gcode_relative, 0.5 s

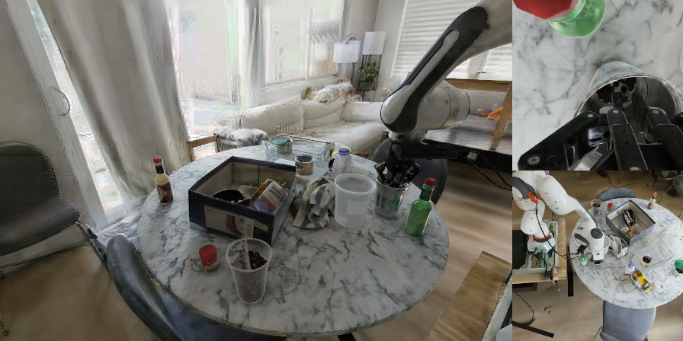R 385 -223 94, -2 2 -100, 65 76 0, 16. Camera 117 507 506, 71 -54 -45, -61 -79 -3

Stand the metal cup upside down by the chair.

G91 G1 X0.0 Y-0.6 Z-0.3 A-0.1 B-0.1 C0.0 S16.7
